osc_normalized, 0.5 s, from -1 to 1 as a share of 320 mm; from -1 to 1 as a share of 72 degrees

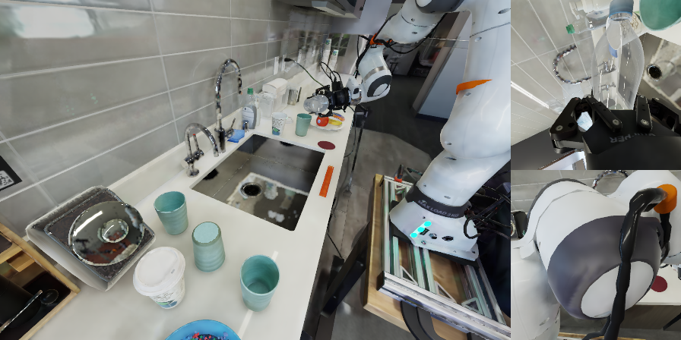R 476 -322 379, 81 53 -25, -39 16 -91, 66. Camera 276 611 681, 35 -72 -60, -88 -48 5

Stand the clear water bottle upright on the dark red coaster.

[0.000, 0.003, -0.001, 0.000, 0.000, 0.000, 0.35]
